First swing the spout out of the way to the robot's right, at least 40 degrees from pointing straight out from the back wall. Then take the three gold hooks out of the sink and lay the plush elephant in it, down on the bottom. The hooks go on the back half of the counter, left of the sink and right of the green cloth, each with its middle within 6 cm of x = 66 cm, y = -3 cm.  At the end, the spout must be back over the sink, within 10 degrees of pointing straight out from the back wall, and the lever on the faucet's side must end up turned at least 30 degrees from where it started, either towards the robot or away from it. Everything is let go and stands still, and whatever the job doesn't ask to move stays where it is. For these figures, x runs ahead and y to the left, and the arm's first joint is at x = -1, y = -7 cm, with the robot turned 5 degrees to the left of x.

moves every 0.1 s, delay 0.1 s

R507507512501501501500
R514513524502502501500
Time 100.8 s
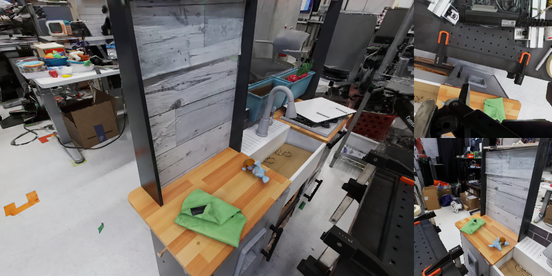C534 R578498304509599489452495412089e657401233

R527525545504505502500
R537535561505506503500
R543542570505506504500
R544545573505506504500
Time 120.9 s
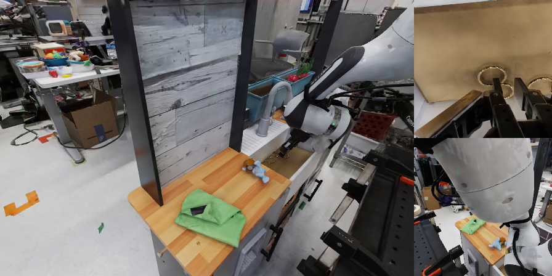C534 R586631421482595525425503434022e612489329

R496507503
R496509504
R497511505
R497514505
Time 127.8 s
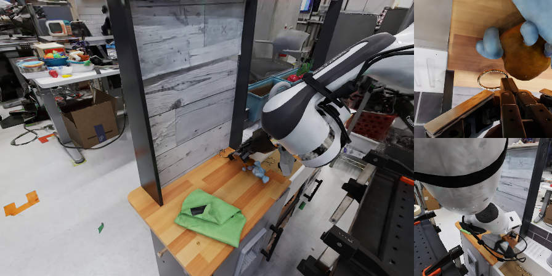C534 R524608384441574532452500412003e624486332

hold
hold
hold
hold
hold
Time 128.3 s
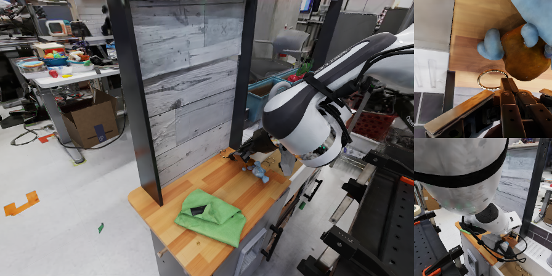C534 R525608384441574532452500412003e624486332

R498499500
R498499500
R498499501500500500514
R498499500500500500512
R498499500500500500511
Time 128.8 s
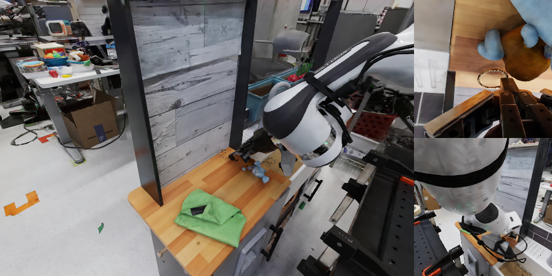C534 R525608384441574532452500412009e624486332

hold
R502485499
R507471499
R530463503498503496500
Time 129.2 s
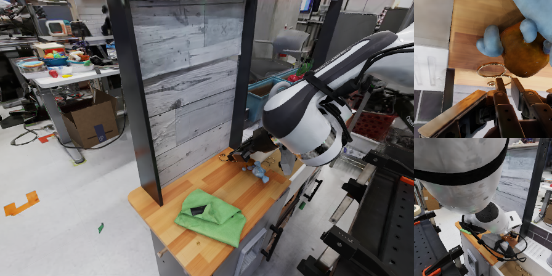C534 R524606384441574532452500412015e625484332

R554461506496506493500e517433501
R577462508494508490508
R592464508493508487508
R597472512491509486510
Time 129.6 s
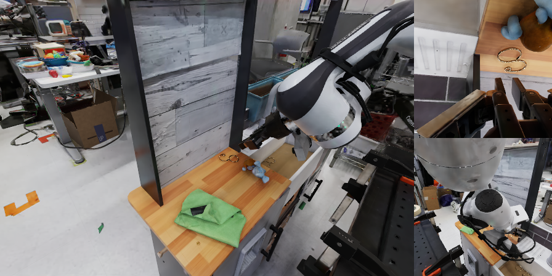C534 R536596388447577535447501415020e629471333

R595478517490509485500
R581496532490510485500
R566511545490510485500
R545530557492509486500
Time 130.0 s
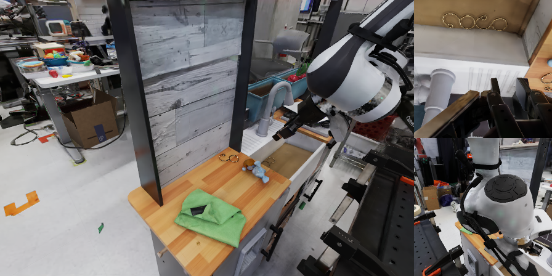C534 R566592396462587532439503421027e631454330

R526544567494509488500
R509561562496507491500
R500578554497505493500
R493585537499502496500
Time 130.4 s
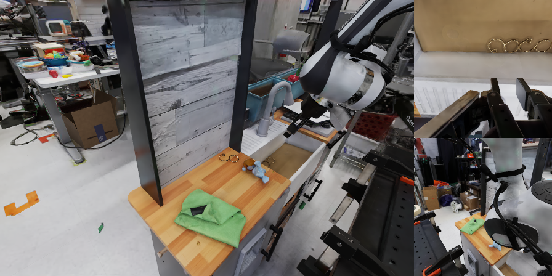C534 R579601411477593528432505427027e618456329

R491586524e484595505
R488576517e492586501
R487565515
R488551515
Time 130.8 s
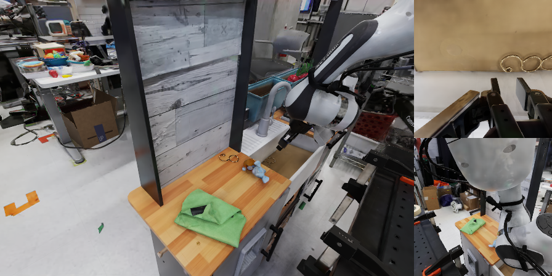C534 R579621416481594528430507429027e612476330

R486542514
R487530511
R488522507
R490516504
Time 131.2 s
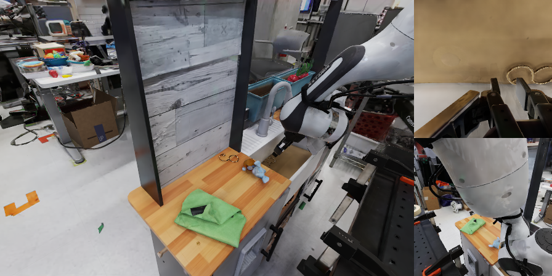C534 R578630419480594529430507429027e611487329

R492513502
R493512500
R494512499
R495511499
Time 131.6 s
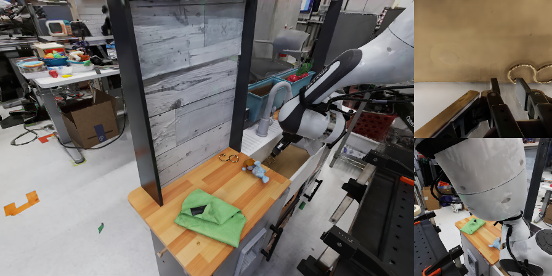C534 R577631420480594528430507429027e611490329

R496508500
R498504501
hold
R501498501
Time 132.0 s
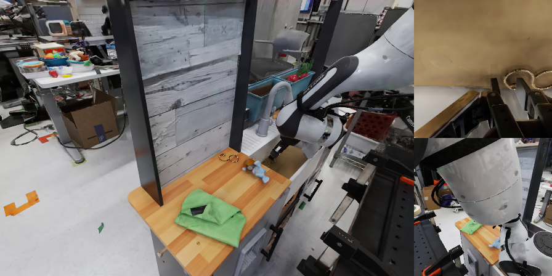C534 R575634420480594528431507428027e610493328

R501497500
R501498499
R501498498
R501498498
R501498498
R501498498
R501498498
R501498498
R501498498
R501498498
R500499498
R500499498
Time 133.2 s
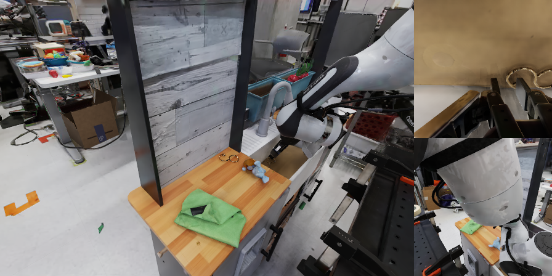C534 R576634421480594529431507428027e610493328

R499499498
hold
hold
hold
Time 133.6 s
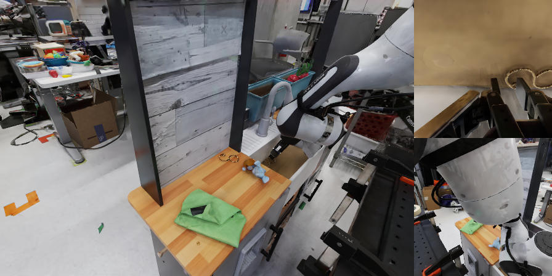C534 R576633420480594528431507428027e610492328

hold
hold
R498501501503500503500
R497501501506500505500
R498504501506499505500
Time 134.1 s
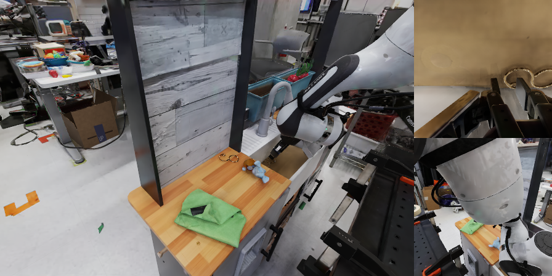C534 R575633420479594528431506428027e611492328

R501507502506499503500
R504511503505499501500
R504514504505499500500
R502513504505499500500
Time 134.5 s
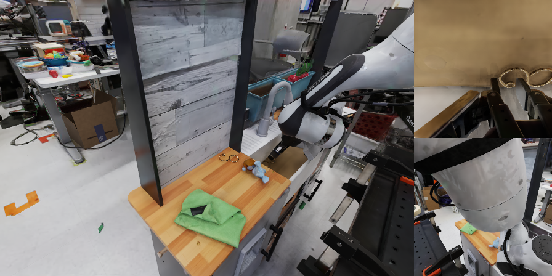C534 R575634419475592529431504428027e614493329

R502510506505499500500
R502508509505500500491
R503508509505500499491
R504508509505500499484
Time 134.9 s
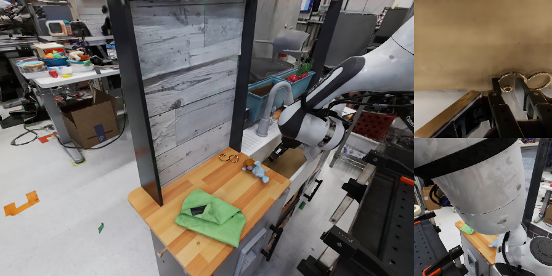C534 R574635418475592529431504428021e614493329

R504507509505500499491
R503506508505500499487
R501506505503500500494
R501506503502500500493
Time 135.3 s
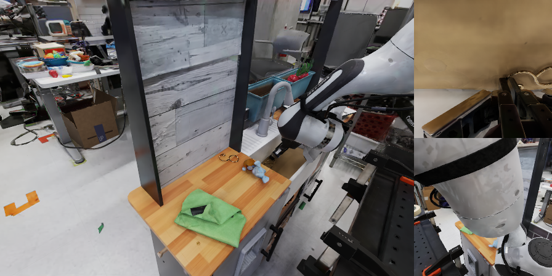C534 R575635419475592532431506428005e614495329

R501506501
R502506500
R502506500
R502505499
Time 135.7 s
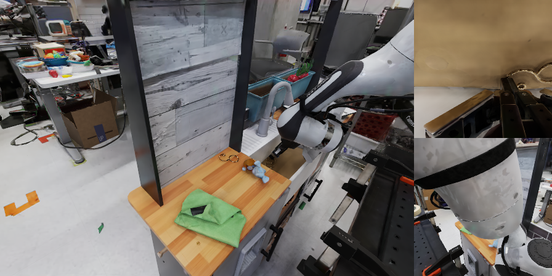C534 R575635420475591533431507428003e614496329

R502505499
R502505499
R502505499
R502505499
R502505499
R503496497
R504486495
R502468489499498499497
R500451483497496500497
R496428475495493500497
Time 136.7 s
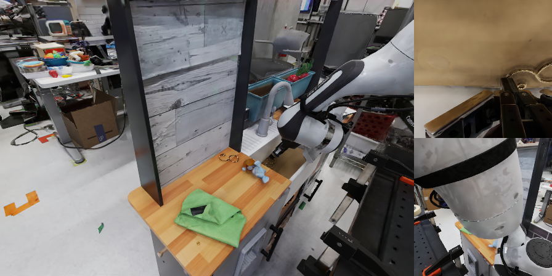C534 R575634420475591534431508428003e615493329

R494410467493490500497
R491404453494488502497
R489405439494487504497
R483420422496485510497
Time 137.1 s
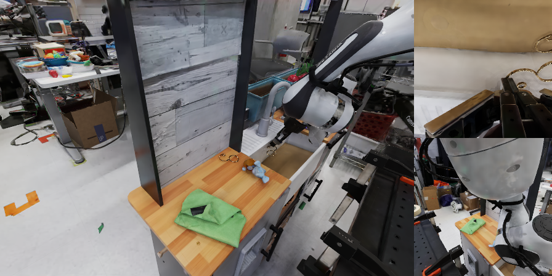C534 R571615418471591531436506423003e617476332

R500500500500500500497
R500500500
R502498506
R502499504
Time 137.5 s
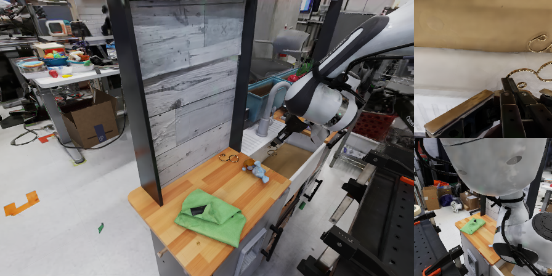C534 R571615416470591530436504423003e619474332

R502499504
R502499504
R502498504
R501499503
hold
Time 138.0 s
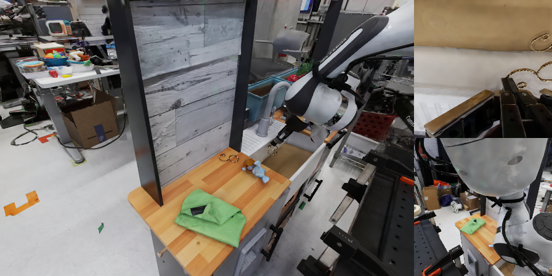C534 R571615417470591530436505423003e619474332

hold
hold
hold
hold
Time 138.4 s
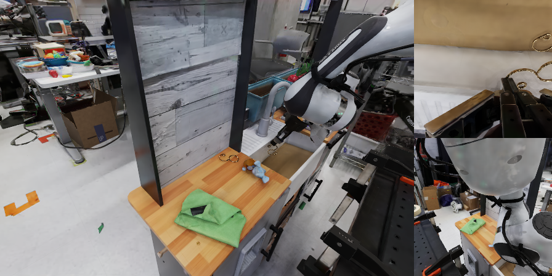C534 R571615417471591531437506423003e618475332

hold
R505498494
R509497489
R510487480497498501497
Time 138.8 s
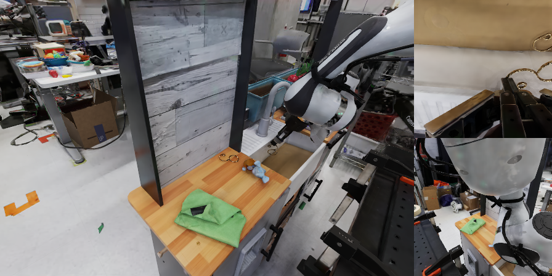C534 R571615417471591531436506423003e618474332

R509477470495496502498
R499456460494493503497
R490438452494490504498
R476432439497487509498
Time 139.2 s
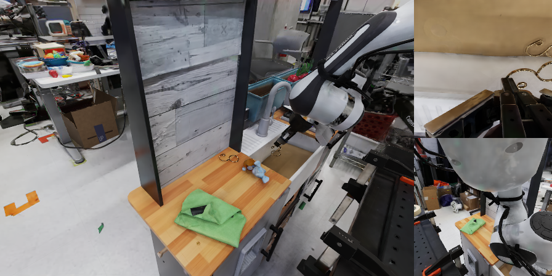C534 R573612413470591529436504423003e622470332

R466434426500485514498
R455446421504483518498
R449458423507483519498
R437468440508484517498
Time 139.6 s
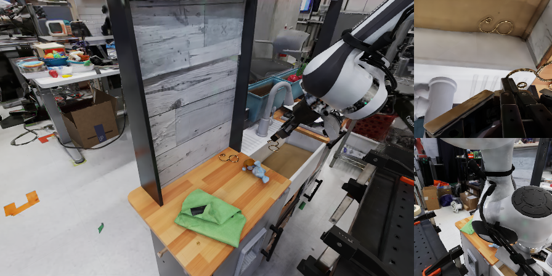C534 R561597397455586525445496416003e633459331

R424475458509486515498
R413480477510488513498
R407483488510489511498
R412490497510490510498
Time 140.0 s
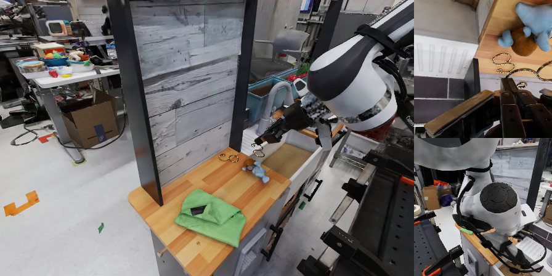C534 R540590382440577523457494410003e640465332

R419496504509491508498
R439512508508494507498
R456525511506496505498
R475532512505497504498
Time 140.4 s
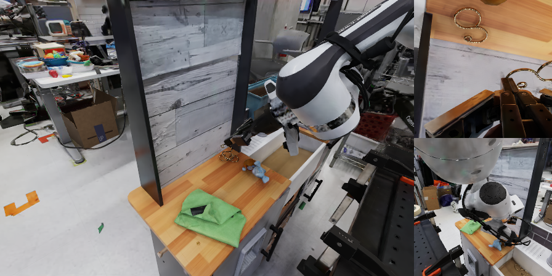C534 R517591379433571522465496406003e630474333

R488534513504498503498
R495529512504499502498
R497523511503499502498
R496515510503499501498
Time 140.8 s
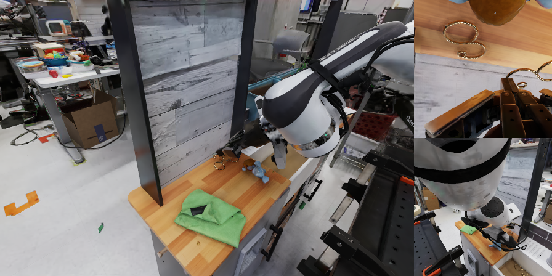C534 R513601379432570522466497406003e626486333

R496509509503498501498
R495506509503498501498
R495504508503498501498
R496501507502498501498
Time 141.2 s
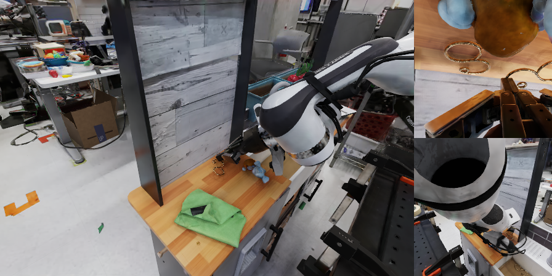C534 R513606380432569523465497406003e626491332

R496499506502497501498
R496496506502497501498
R496494505502497501498
R496494505502497501498
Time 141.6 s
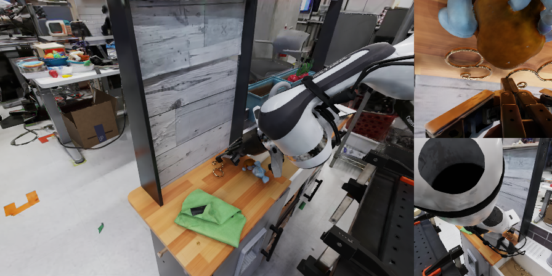C534 R513608380432569524465498406003e625493331

R496494504502497501498
R497494504501497501498
R498496502
R500497501
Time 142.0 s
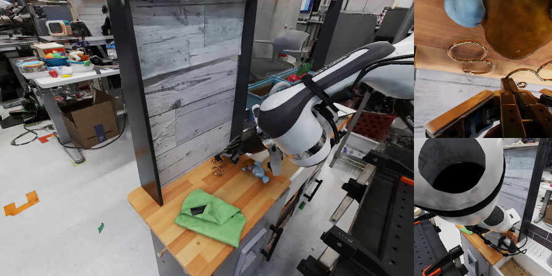C534 R512607381431569524467499406003e625493331

hold
R502499499
hold
R501500498
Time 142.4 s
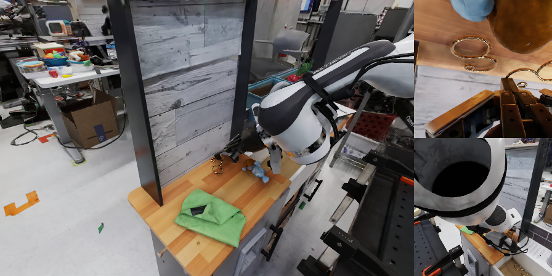C534 R512606382431568523468499405003e626493331

R500500497
R500500497
R500499498
hold
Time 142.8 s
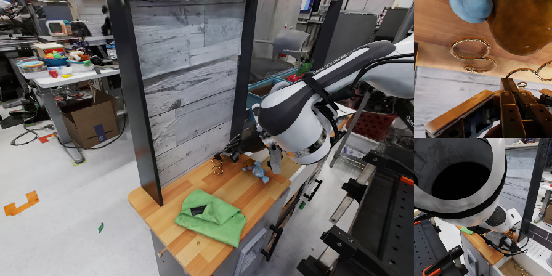C534 R512607382431568523468499405003e626493331

hold
hold
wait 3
R500500500501501500514
R500500500501501500512
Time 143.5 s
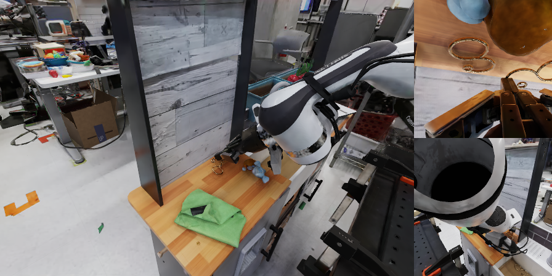C534 R512607381430568523468498405003e626493331

R500500500501501500511
hold
R504486501
R507472500500502499500
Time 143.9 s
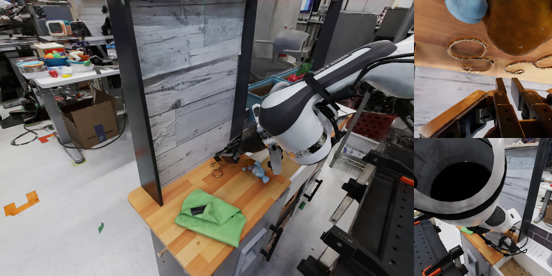C534 R512606381430568523468499405015e627492332

R530469502497506495500
R552470504493510490500
R576474506490514485500
R593478507488517482500
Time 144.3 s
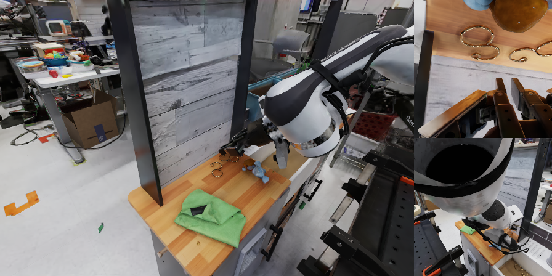C534 R518600383434570526462498408015e629485333

R600486513487520479500
R600492518486522478500e470413485
R581511529486522478500
R560527539487522479500
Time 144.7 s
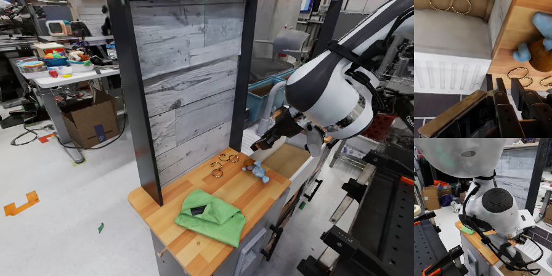C534 R547600388453584528445497416015e628466332

R532544539490518484500
R507558538494513490500
R491562528498508495500
R487566520499505499500
